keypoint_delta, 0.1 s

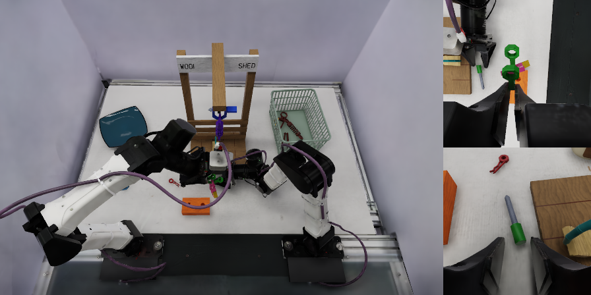R -19 938 423, -96 26 8, 9 1 100, 32. L -40 710 312, 70 71 3, 4 -1 -100, 6. Camera 956, 1 86 51, 100 -1 0

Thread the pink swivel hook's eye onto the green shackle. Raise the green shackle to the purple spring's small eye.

R495500501500500495500500504 L500500500500500505500500494
